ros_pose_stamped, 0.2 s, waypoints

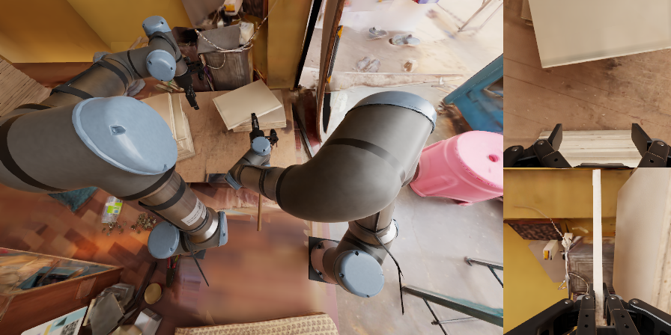R 624 94 128, 96 27 -1, 0 0 -100, 12. L 611 378 211, 0 0 -100, -90 -44 0, 88. Camera 72 -21 765, 37 12 -92, 14 -99 -7
right_pose: {position: {x: 0.6236, y: 0.0938, z: 0.1283}, orientation: {x: -0.566, y: 0.427, z: -0.427, w: 0.561}}
right_gripper: {position: 0.0118}
left_pose: {position: {x: 0.6108, y: 0.3780, z: 0.2107}, orientation: {x: -0.848, y: 0.531, z: 0.000, w: 0.000}}
left_gripper: {position: 0.0876}

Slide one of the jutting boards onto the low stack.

right_pose: {position: {x: 0.6205, y: 0.0847, z: 0.1163}, orientation: {x: -0.540, y: 0.459, z: -0.458, w: 0.536}}
right_gripper: {position: 0.0000}
left_pose: {position: {x: 0.6113, y: 0.3782, z: 0.2109}, orientation: {x: -0.847, y: 0.531, z: -0.001, w: -0.001}}
